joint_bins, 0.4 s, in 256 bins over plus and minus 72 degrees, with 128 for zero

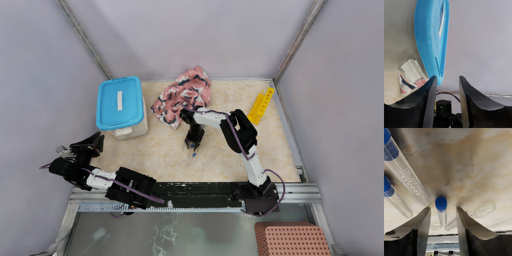R joints 45 127 92 -59 -8 64, 237 4 16, -16 7 -98, -35 -94 -1, 31. L joints 74 47 14 24 71 -81, 216 423 215, 100 4 -7, 7 -1 100, 28. Camera -108 -23 859, 48 3 -87, 0 -100 -3

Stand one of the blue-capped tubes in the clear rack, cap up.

128 128 129 127 129 128 90 128 128 128 128 128 128 82
